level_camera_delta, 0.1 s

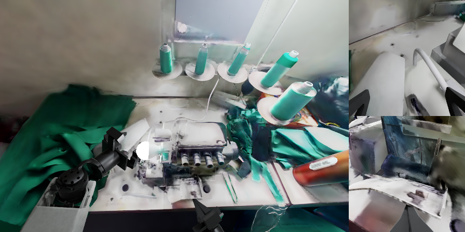R 93 573 25, -47 27 84, 87 0 49, 0. L -133 471 204, 48 44 76, 84 2 -54, 88. Camera 619, 3 83 56, 100 -4 0

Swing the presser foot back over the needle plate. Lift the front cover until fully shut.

R497474525508503504500 L527510497499501499501
